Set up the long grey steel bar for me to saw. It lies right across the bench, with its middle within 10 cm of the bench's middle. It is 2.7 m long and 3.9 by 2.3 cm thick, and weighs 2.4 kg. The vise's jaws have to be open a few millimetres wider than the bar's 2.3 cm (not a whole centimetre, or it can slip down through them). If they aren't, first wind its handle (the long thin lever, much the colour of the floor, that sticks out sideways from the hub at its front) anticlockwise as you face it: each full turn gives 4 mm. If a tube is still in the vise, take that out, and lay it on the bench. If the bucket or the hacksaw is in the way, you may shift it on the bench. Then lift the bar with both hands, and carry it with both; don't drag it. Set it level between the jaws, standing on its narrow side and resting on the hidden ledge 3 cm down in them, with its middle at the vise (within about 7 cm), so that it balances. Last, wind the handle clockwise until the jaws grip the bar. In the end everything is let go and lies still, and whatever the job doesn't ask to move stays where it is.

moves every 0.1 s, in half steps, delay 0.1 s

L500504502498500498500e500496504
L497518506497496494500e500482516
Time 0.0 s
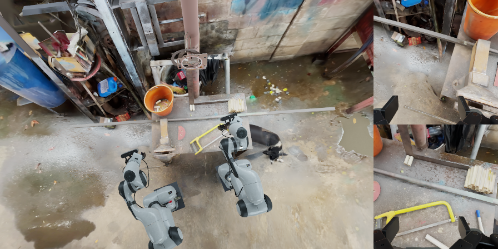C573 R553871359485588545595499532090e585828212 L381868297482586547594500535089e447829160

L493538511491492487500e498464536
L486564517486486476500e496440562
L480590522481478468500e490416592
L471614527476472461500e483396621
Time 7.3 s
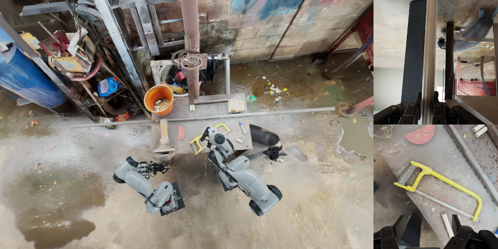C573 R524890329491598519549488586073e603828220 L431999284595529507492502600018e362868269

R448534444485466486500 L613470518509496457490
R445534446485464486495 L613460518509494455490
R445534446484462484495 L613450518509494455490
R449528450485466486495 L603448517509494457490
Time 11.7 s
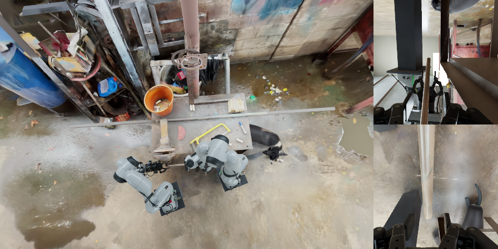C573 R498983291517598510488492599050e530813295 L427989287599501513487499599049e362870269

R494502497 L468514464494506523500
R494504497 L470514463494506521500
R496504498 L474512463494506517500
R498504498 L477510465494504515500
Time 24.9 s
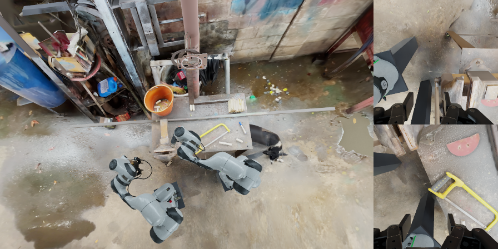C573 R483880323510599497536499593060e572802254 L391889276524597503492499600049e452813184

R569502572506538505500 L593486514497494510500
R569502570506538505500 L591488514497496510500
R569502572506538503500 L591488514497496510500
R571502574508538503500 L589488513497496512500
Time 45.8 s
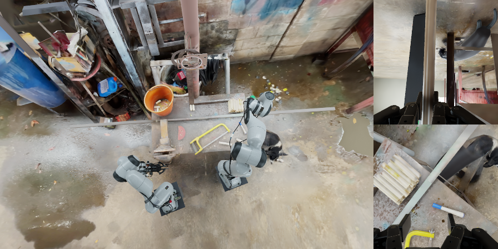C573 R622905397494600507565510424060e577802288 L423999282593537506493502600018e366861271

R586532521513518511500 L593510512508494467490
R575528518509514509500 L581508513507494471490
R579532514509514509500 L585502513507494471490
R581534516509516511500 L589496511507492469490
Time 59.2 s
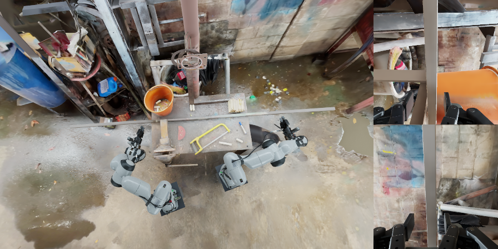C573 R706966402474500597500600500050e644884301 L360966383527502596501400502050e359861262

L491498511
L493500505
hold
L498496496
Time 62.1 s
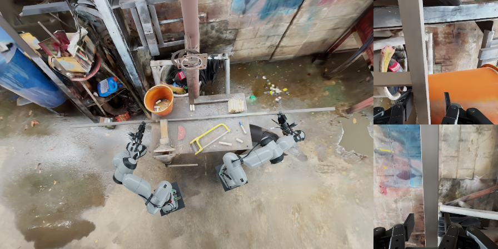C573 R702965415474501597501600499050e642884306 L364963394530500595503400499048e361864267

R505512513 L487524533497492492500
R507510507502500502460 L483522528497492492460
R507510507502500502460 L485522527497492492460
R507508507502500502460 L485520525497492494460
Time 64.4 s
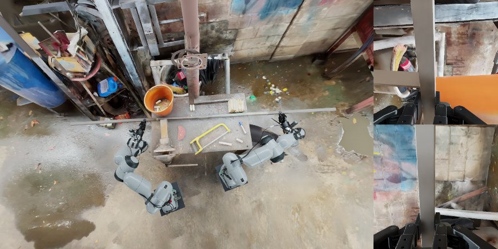C573 R703966416476514596501599486023e640877309 L365966400530516594502401516023e366860271

R493438487460498502490 L474432515464494494490
R493442485460500502490 L475436509464494494490
R492446483460500502490 L475440507464496494490
R492448483466500502490 L475444505470496495490
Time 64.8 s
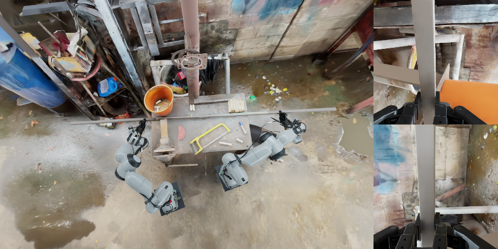C573 R703966416476535591502594465023e637867313 L365966401529536589501407537023e371854273

R494450483470500503490 L477448506474496495490
R494450483482500502490 L477448508486496497490
R496452483490500503490 L479448508494496497490
R496452483 L479448510
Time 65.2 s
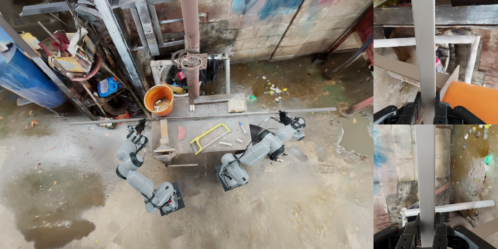C573 R703966416477545586503589454023e634863316 L365966400529546584500412548023e375850274

R496452483 L479448510
R496452483 L479448510
R495450485 L479448510
R495450487 L479448510
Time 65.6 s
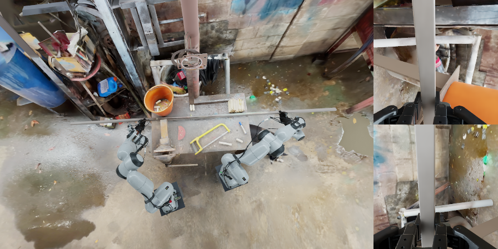C573 R703966415477546586503588453023e633862316 L365966400529546584500412548023e375849274

R495454491 L479448510
R496462496 L481450510
R500472500 L485452512
R506484503 L489462511
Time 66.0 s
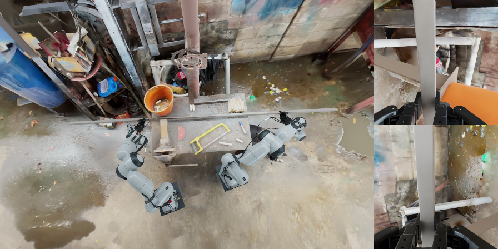C573 R702961414476547585502588452023e632857315 L363963400529546584499413549023e376848274

R508496503 L493478507
R510504503 L496494502
R512508501 L496506500
R512506503 L498508502
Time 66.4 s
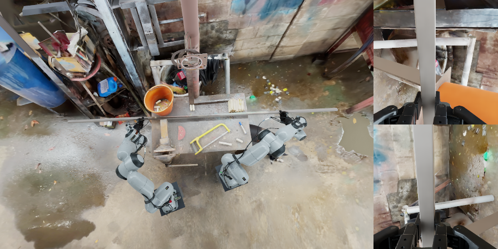C573 R701959414475546585501588452023e632855315 L362959401528546584500412548023e377845273

R512506503 L498508504
R514506503 L497506506
R514506503 L497506506
R514506503 L497506506
R506502501488502497490 L498502504488498499490
R500498500474502497490 L500498502474498497490
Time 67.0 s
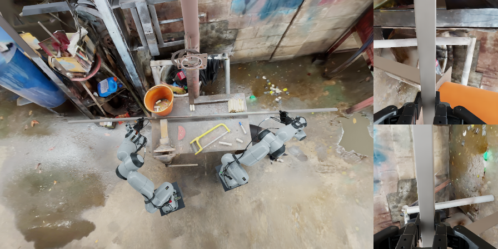C573 R701959413475547585501588452023e631855316 L363959401529546584499412548023e378845274

R498492500462500496490 L498492500460498498490
R498480504454500495490 L496482502454496501490
R495468508454500495490 L496472502453496503490
R497466510454500495490 L496468502453496505490
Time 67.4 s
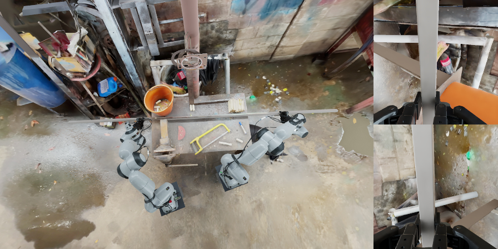C573 R701960412475561575501578437023e628853318 L363959400531559574497423563023e381843275

R497470506454500495490 L496470500455496505490
R498474504454500495490 L498474500455498505490
R500478502454500495490 L498478500455498503490
R498478502454498495490 L498478502455500503490
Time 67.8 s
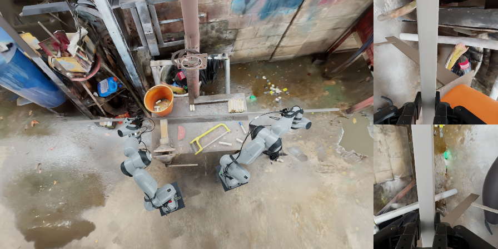C573 R701955411476579556501558419023e622849323 L363954399531577555496443582023e391838279

R498462500456498495490 L498464502457500504490
R500450500458498496490 L500450502459500504490
R500436500460496496490 L500434500463500504490
R500426498462496496490 L500424498465500504490
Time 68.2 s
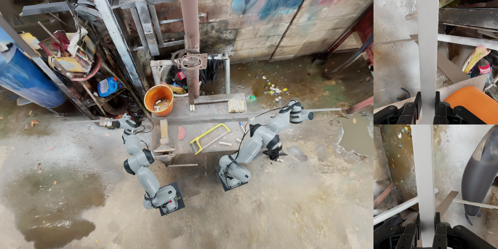C573 R701948409477590537502539408023e619848326 L363948397532587537496463593023e396837281

R501420492468496497490 L503416492471500505490
R503420486474496497490 L503414488477502506490
R502422476480496498490 L502414478483502506490
R502422464482496496490 L501418470487502507490
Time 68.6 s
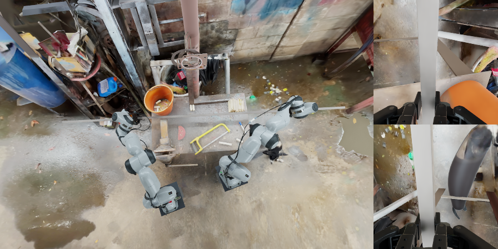C573 R701937407477594526502527404023e618847326 L363937395533591525495475597023e399835280

R496424441482496496490 L496426445487502507490
R490426421482496496490 L490432425485502507490
R483434410482496496490 L483442412487502507490
R476444403484496496490 L476450405489502509490
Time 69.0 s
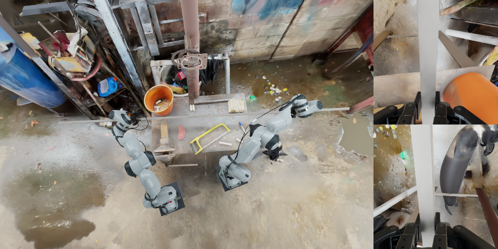C573 R702925398477596518501519402023e616842324 L363924385534592518495483598023e401828275

R474452407488496495490 L473456409491502509490
R463462408488496495490 L463464412493504509490
R455466409490494495490 L455470413493504509490
R451470414490494495490 L450474418493504509490
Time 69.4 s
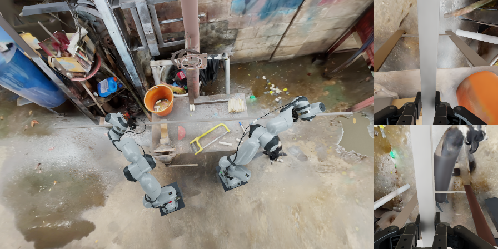C573 R700920386477596513501513401023e612833320 L361919373535593513494488599023e402821269

R443476426488494495490 L444482420491504509490
R438480437485492494490 L438488421487504509490
R433484445483492492490 L436494423485504508490
R446486462485492492490 L448496444487504509490
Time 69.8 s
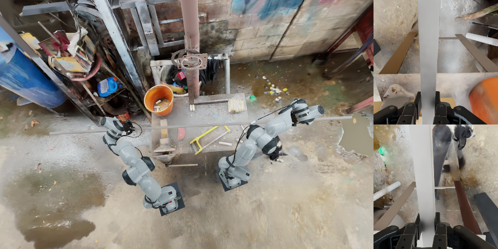C573 R693917375476597506502507400023e605825316 L354916360535594507493495600023e402818264

R446488462487492493490 L445498448489504509490
R444488456487492493490 L445496448489504507490
R439486445487492493490 L440494441489506507490
R450486457491494493490 L450494457493506507490
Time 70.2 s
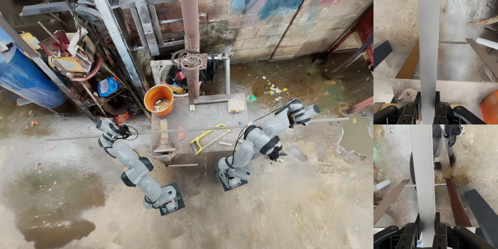C573 R685916368477597497503498400023e599819313 L346916348535594500491504600023e399818262

R446484454491494493490 L446490456493506507490
R443484452489494493490 L443490452491506507490
R437484445487492493490 L438488443489506507490
R448486458489494493490 L448488460491508507490
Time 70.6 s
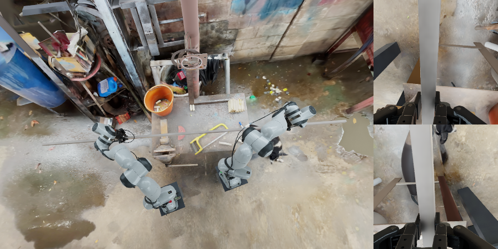C573 R678916361477597492504493400023e594814308 L340916338536593495490509599023e397818261

R444486458491494493490 L444488460491508507490
R442486454489494493490 L442490458491508507490
R437486447487492493490 L437492447489508507490
R448486458490492495490 L447496464491508507490
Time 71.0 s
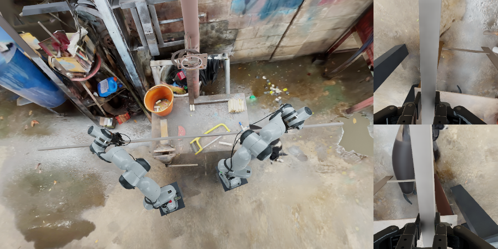C573 R671915354478597486505487401023e590810303 L333915328536593491489514598023e395817260

R442486462488492495490 L444498462489510505490
R438488461486492495490 L440498460485510505490
R430488457483492494490 L433500451481510504490
R441490466485492494490 L441502466485510505490
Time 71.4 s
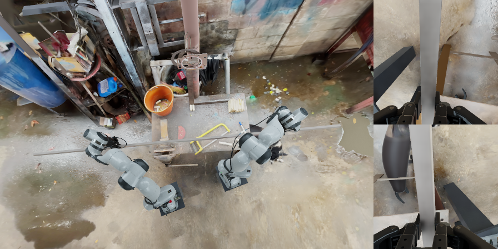C573 R665915349479596481505482402023e588807297 L327914320536592487488518598023e393818259

R433490463486492495490 L435506467485510505490
R430490458488492495490 L429508464488510503490
R421490449488492497490 L422508460486510503490
R436490461490492497490 L434508473490512503490
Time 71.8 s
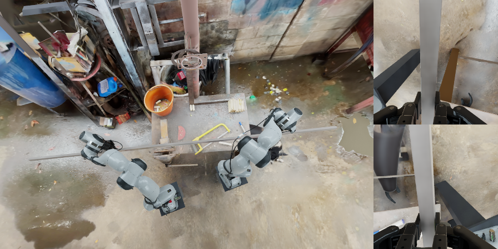C573 R657916344480595475506475403023e585804291 L319914311536591482487524596023e390820259

R430490460492492497490 L428510474492512503490
R424492460492492495490 L425512472492512503490
R416496457492492495490 L417512467490512503490
R406500456492490495490 L405516464488512503490
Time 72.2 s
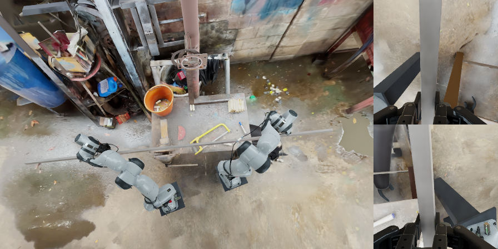C573 R647917337479593470506471404023e583802281 L310915303537591479487528595023e384825260

R400502459492490495490 L401518464488512503490
R403504462492490495490 L403520468488512503490e430582519
R426500472494490495490 L427518484490512503490
R436500477494490495490 L437518491490512503490
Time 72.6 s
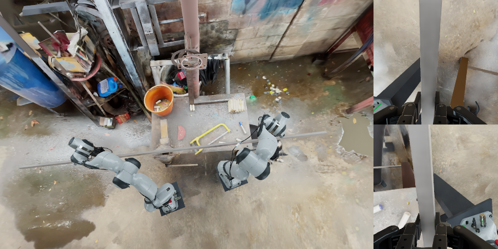C573 R635919332480592467506467406023e581801272 L298916295537590476486531594023e377832261

R446498482494490495490 L444516498490512503490
R450498483494490495490 L448514499490512503490
R453496485494490495490 L452514499490512503490
R459494486496490496490 L458514500490512503490
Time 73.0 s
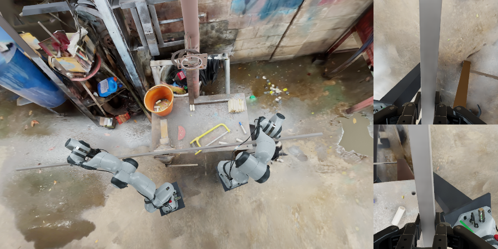C573 R628920329480591465506465406023e580801268 L291917293537589474486533593023e371838261

R463492488496490496490 L464514500492512503490
R467490489496490496490 L468512501492512503490
R471490491496490496490 L470512501492512501490
R471490491496490496490 L470512501492512501490
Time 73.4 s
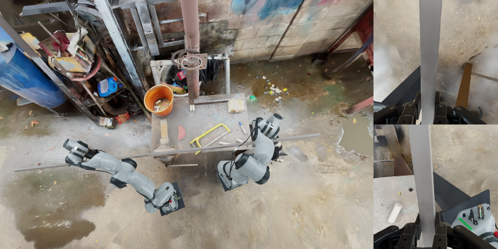C573 R625921328480591464506464407023e579801266 L288918292537589473486534593023e368842261

R471490491496490496490 L470512501492512501490
R477488492498490496490 L476514501492512501490
R483486494498490496490 L482514502494512501490
R488484495498490496490 L487514505494512501490
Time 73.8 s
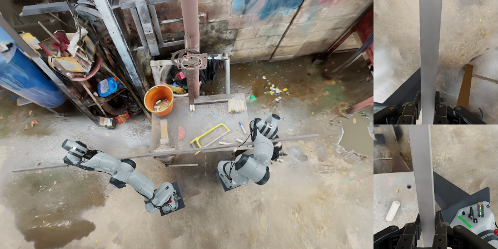C573 R622922327480590462506463407023e579801265 L285918291537589472486535592023e365845261

R490484497498490496490 L489512507494512501490
R492484497500490496490 L491510507494512501490
R492484497500490496490 L491510507494512501490
R492484499500490496490 L491510505494512501490
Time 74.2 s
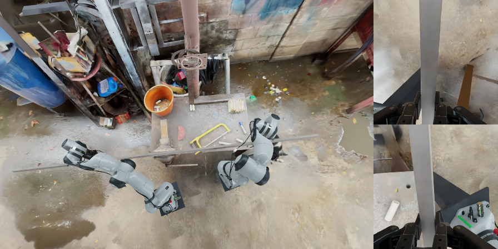C573 R622921327481591462506463407023e579801264 L285919291537588471486536592023e365847261

R492488499500490498490 L494506503496510502490
R494492501500492500490 L496502500498508500490
R496498500500494502490 L498498496
L503494494
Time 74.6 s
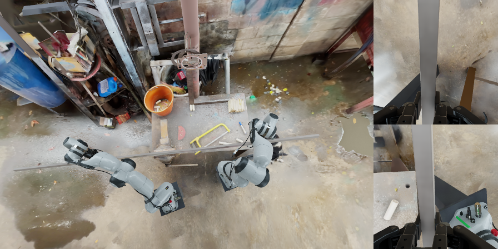C573 R621919327484591462508463408023e579801261 L284920292534588468489538592023e364849262

R500504500 L505494494
R502504500 L505496494
R502502502 L506498497
R502502502 L506498499
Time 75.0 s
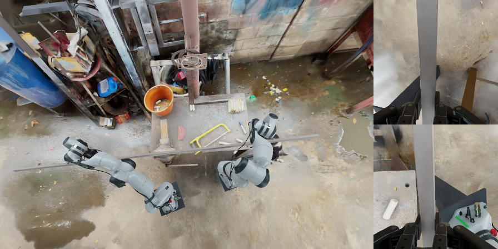C573 R621919327483591461509462408023e579801261 L283920291534588467490538592023e364850262

R502502502 L506498501
R502502502 L506498501
R502502502 L506500501
R502508502 L505498509
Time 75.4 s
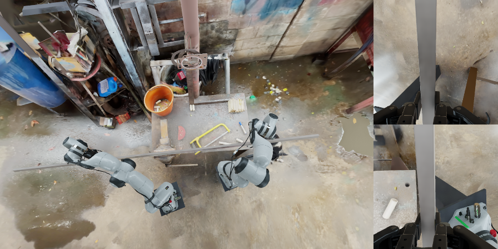C573 R621919327483591462510463408023e579801261 L283920291534588467490538592023e364850262

R502512504 L504496517
R502518504 L504502517
R502526502 L504510517
R502530502 L505518515
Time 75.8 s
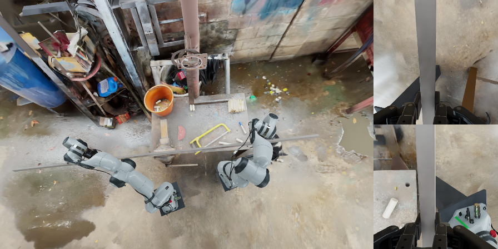C573 R621920327484591462511463408023e579801261 L283919292534588467491538592023e364850262

R502532502 L505524513
R502532502 L503526514
R500530502 L503526514
R500528504 L502524516
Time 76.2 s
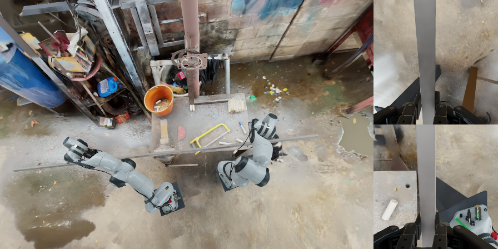C573 R621922327484591461511463408023e579801263 L284920291535588467491538592023e364850262

R499526506 L500522518
R499524508 L500520520
R497522510 L500520522
R497524514502504502490 L499520526
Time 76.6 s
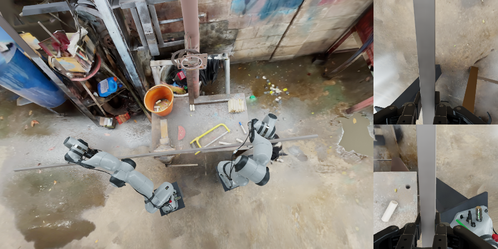C573 R621923327484591461511462408023e579801264 L284921292535588467491538592023e364851262

R496524516504504502490 L499522528506498503490
R496524520510506503490 L499522530512498503490e504492500
R496524522516506504490 L499522532518498504490
R495524526526506505490 L498522536528498505490
R495524528536506504490 L498524538536498504490
R495522526546506505490 L498528538548498507490
R500500500500500500490 L500500500500500500490
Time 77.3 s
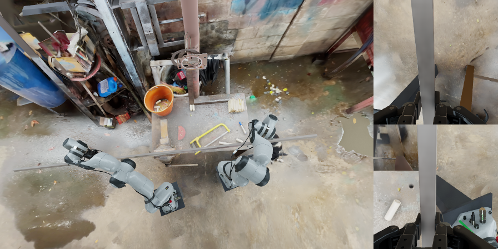C573 R621924328483592465514467407023e579801263 L284921292534590474493530595023e365846261

R500500500500500500490 L500500500500500500490
R500498498494500499490 L500504504494500499490
R500500498494502499490 L499506506
R500500500494502499490 L499506508
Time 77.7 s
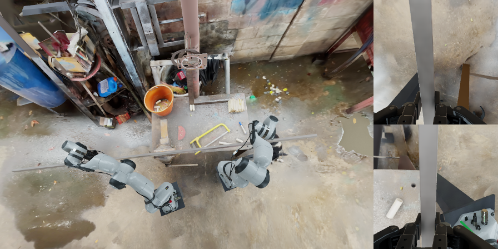C573 R621924328483593467514469406023e579801261 L284920291534591476493528596023e366842260

L499506506
L499504506
R501508506494506497490 L501512514494498501490
R501516514494512495490 L500522522492496501490
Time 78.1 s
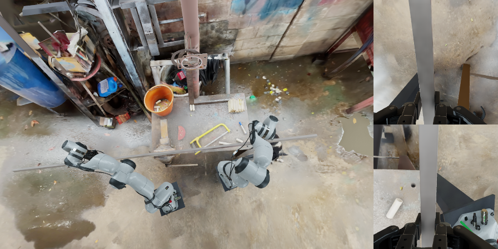C573 R621924328483593467514469406023e579801261 L284920291534591475493529596023e366843260

R500516518504512496490 L499532532492494501490
R500516522516512500490 L500540540490494503490
R500516522530512501490 L500540542502492504490
R498518520544512503490 L498538540512492505490
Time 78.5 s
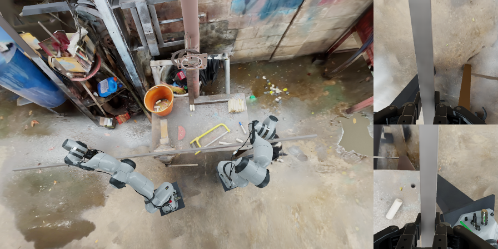C573 R622925329484593468514470405023e579801260 L284922294535590474494530595023e366845261

R495512510550512505490 L495530526525492507490
R500500500500500500490 L500500500500500500490
R500500500500500500490 L500500500500500500490
R501500508
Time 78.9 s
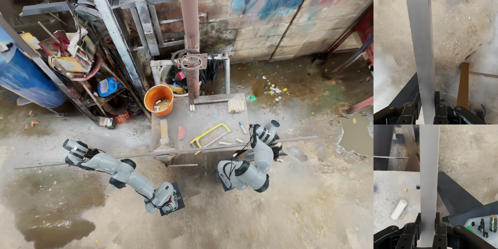C573 R622927327481595476514478403023e578802255 L284922294535590475496528596023e366845261

R501504508
R501504508
R501504508
R498502522496506498490 L499512512502492502490
R494500538496512496490 L498522524509486507490
R494502536510512497490 L498524522523486508490
R495504532524512501490 L498522522535486508490
